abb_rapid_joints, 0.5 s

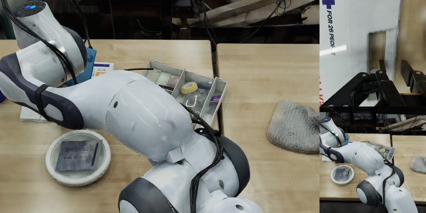R joints 8 45 12 -60 -9 103 -47, 730 191 20, -3 -1 -100, -91 42 2, 30. Camera -16 208 900, 60 -23 -77, -37 -93 -1
MoveAbsJ [7.7,44.9,11.8,-59.8,-8.8,103.1,-46.6], vmax, fine, tool0;
g_MoveTo 29.8;

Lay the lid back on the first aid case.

MoveAbsJ [7.1,43.0,11.8,-64.1,-8.6,107.0,-46.1], vmax, fine, tool0;
g_MoveTo 26.6;
